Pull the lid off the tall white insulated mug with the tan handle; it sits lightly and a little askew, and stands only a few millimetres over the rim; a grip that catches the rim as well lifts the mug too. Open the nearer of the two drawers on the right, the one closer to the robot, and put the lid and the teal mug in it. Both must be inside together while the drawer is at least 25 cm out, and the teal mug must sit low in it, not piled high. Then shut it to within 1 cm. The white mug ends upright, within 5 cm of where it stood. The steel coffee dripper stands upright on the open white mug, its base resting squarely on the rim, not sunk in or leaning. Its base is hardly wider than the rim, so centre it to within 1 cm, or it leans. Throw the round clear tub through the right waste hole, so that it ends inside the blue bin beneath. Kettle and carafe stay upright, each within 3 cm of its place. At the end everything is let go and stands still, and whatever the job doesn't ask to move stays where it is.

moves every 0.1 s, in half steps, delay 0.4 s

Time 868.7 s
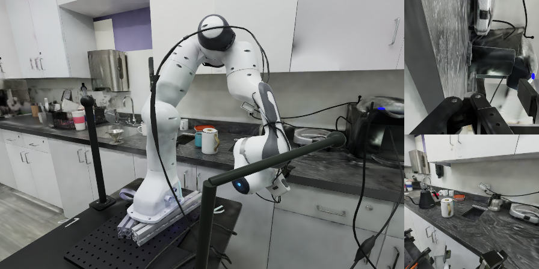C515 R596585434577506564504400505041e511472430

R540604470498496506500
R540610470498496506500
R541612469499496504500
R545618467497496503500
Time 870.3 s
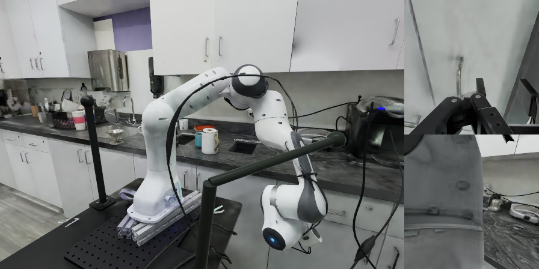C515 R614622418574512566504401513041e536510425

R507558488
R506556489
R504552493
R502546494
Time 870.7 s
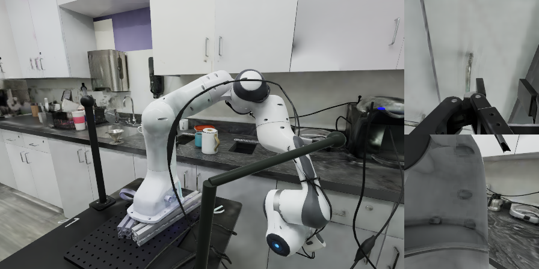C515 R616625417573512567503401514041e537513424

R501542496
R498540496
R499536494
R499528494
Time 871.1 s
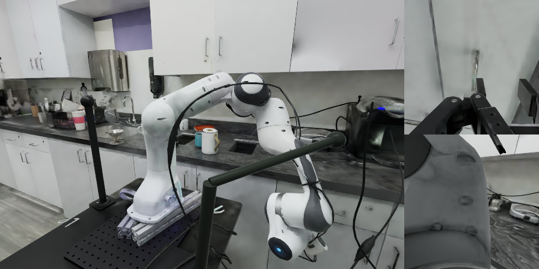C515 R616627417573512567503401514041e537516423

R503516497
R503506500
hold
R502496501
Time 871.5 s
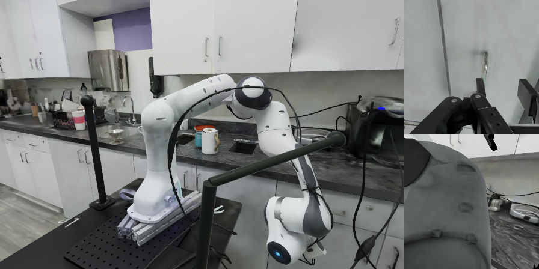C515 R616631416574511567505401512041e538518422

R499496502
R499496502
R497496503
R497496503
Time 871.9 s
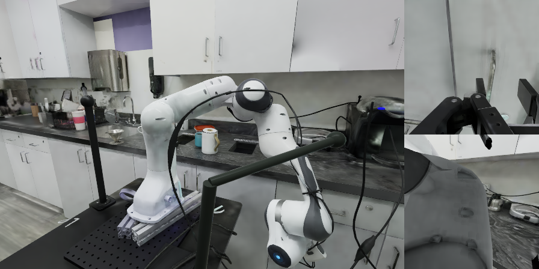C515 R617633416574512567505401512041e538520421

R497496503
R497496503
R497496503
R513502519
R527508530
R527508530
R532510531
R533510527
R534510522
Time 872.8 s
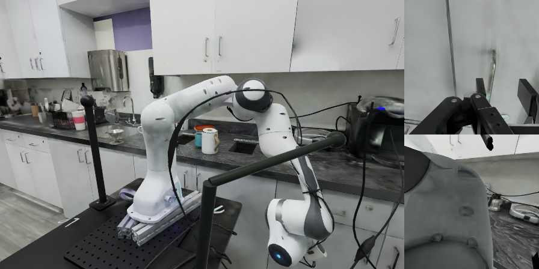C515 R618633417574512566506401512041e538520422

R532512518
R522512511
R519512508
R516512508
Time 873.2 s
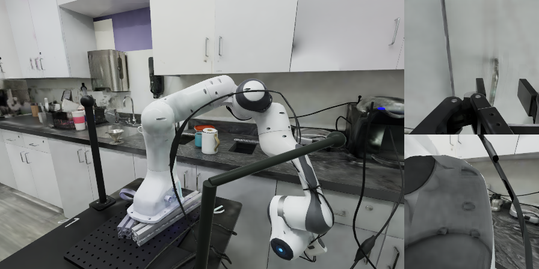C515 R622633422574513566506401512041e538519424

R518514510
R520514511
R520516511
R516516508
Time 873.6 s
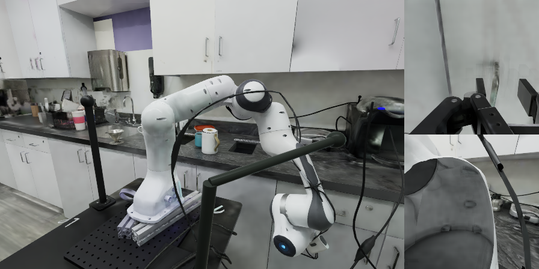C515 R625633425574513566506401512041e538520424

R512516504
R509516502
R506516499
R504516498
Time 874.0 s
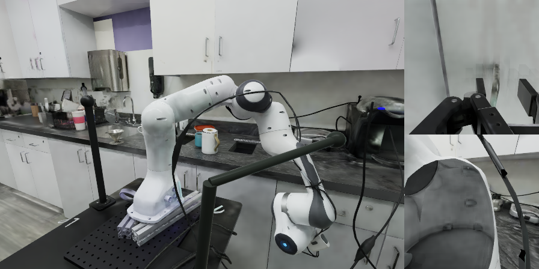C515 R627633426574513566506401512041e538520425

R504516498
R504516498
R503516500
R503512500
R501508498
hold
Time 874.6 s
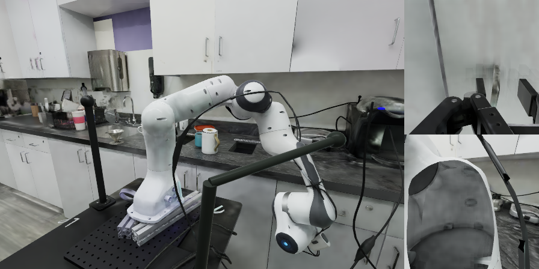C515 R627634427574513566506401512041e538520425

hold
R500494497
R500494497
R497494497
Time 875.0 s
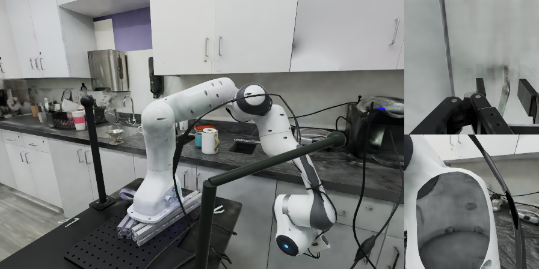C515 R628636427574513566506401512041e538522425

R497494497
R498496499
R497496500
R497496500
R497496500
R497496500
R497498500500500500460
R497498500500500500460
R497498500500500500463
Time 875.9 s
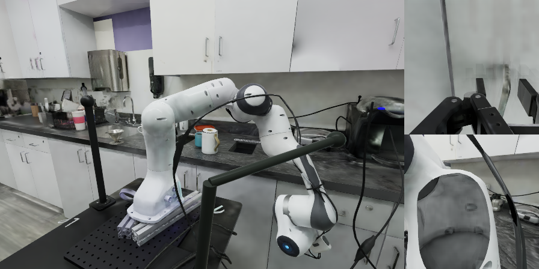C515 R628636427574512567505401512041e538523425

R497498500500500500473
R497500500499500502482
R497500500497500500491
R497500500497500500491
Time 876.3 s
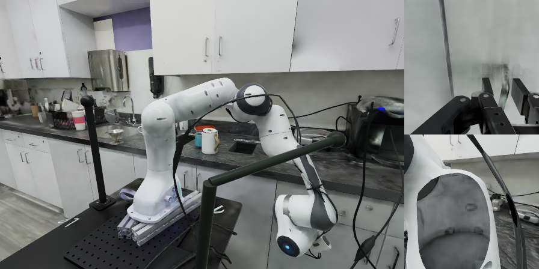C515 R628635427574512567505401512018e538523425

R497500500497500500491
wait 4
R486500476494504501491
R477502453492508501491
R465502425489514501491
R456502405486518499491
R458502409486518499491
R456502405486520499491
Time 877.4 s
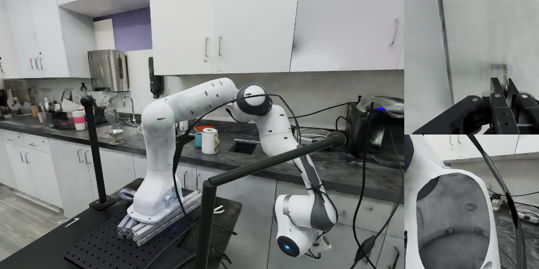C515 R628635426574512566506401512010e538522424

R455502404487520497491
R460502416487518497491
R460502413485518496491
R458502409485518496491
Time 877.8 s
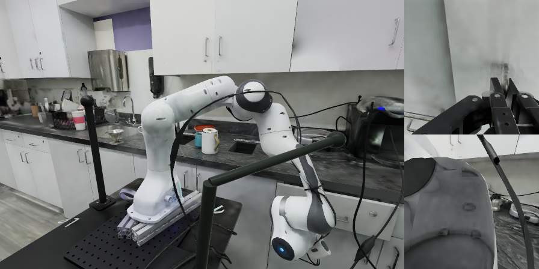C515 R623635414578517560508402517010e538520422

R460502419485516496491
R460502413485518496491
R457502408484520497491
R462502417487518497490
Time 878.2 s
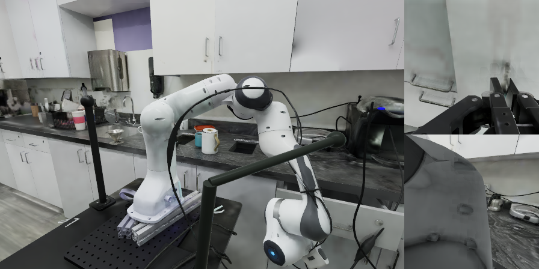C515 R618636402582520553510403521010e538517419

R458502412485518496490
R457502408484518497490
R460502416485516496490
R460502416487516497490
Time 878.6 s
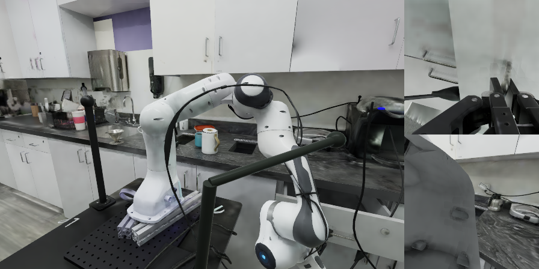C515 R613636391586522546511404525010e537516416

R462502423487516497490
R466502428487516497490
R469502436487514497490
R477502453490510497490
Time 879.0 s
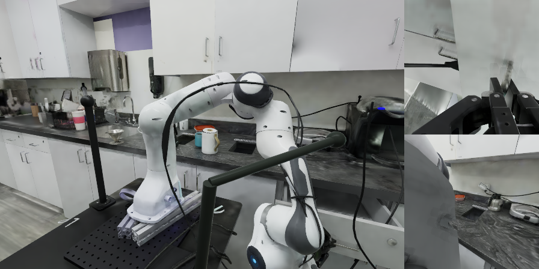C515 R608636380589524539513405529011e537515413

R479502460491508498490
R481502464491508498490
R481502466491508498490
R482502465491508498490e494492472
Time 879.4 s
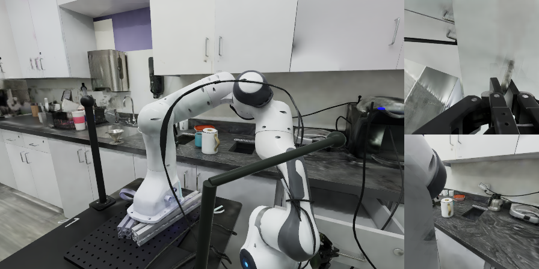C515 R605636372591525533515406532011e537515411

R481502464491508498490e493492471
R481502464491508498490
R482502465491508498490
R484502472493506499490
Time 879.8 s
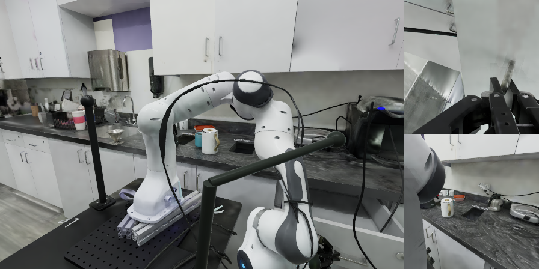C515 R604636369591526531515407533011e536515409

R486502479493504499490
R490502484494504498490
R490502487494504498490
R490502487494504498490
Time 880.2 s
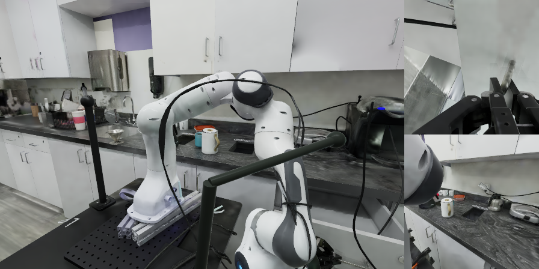C515 R602636366592526529515407534011e536515408

R490502487494504498490
R492502488496504499490
R494502492
R495502496
R497502500
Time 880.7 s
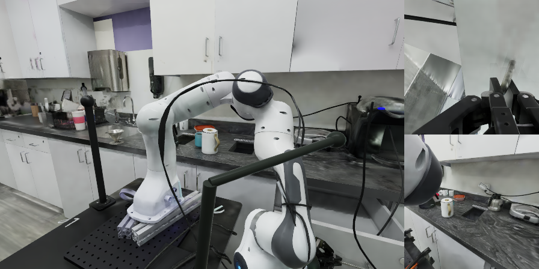C515 R602636365592526528515407535011e536515407

R497502500
R497502500
R497502500
R497502500
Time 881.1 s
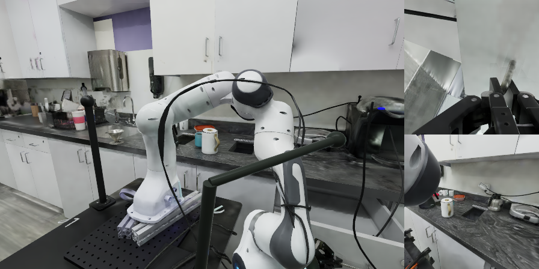C515 R601636364593526527515408535011e536515406

R497502500
R497502500
R497502500
R497502500
R497502500
R496502502497502500530
R496504502497502500530
R494502501497502500530
R503500503503500500520
R487494510503500500511
R462492518
R432472520495504496500
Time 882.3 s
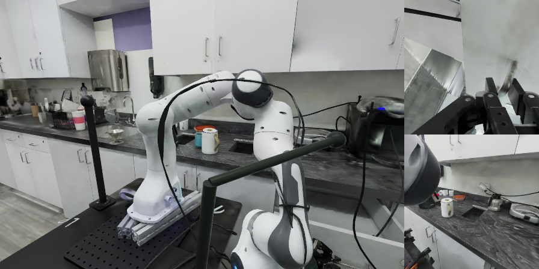C515 R599636364593527526516409537030e536514406

R414450520489510491500
R419418514480518484500e475418503
R432394504472526480500e463398504
R448378504468532476500
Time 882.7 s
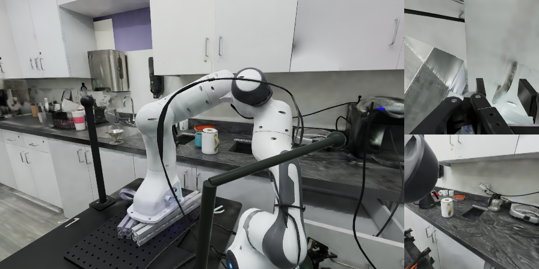C515 R595636364593527524517409538041e535512406

R457370509466534475500
R466368529472526480500e431372508
R471370548479516488500e415362513
R488370575494498501500
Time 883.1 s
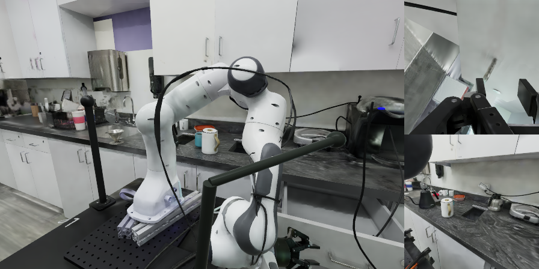C515 R583627366596524512515413548041e531502406

R501372591507486511500
R506388600511480514500
R507400599513480513500
R502418592515482513500
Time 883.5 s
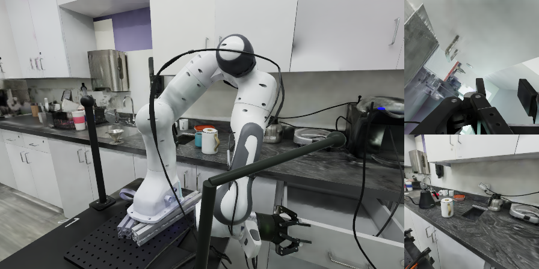C515 R578611372598518501515419556041e522485408

R500442567515486510500
R497452564512484510500
R494458567508482512500
R495462566507480513500
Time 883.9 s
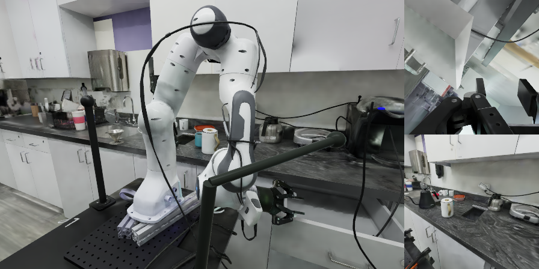C515 R579598388596526512516418555041e505467412

R495458573503474515500
R492456579500466518500
R496462556500474513500
R495464560500474513500
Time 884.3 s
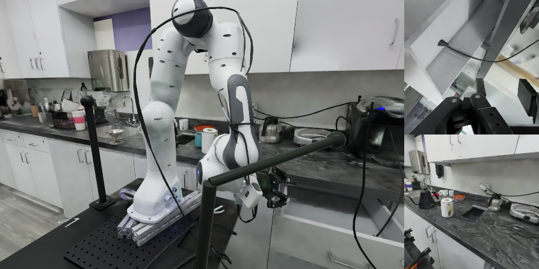C515 R577593399592532522516418554041e493459413

R491468568497472516500
R491476562500474516500
R490474572499472517500
R487474580499470517500
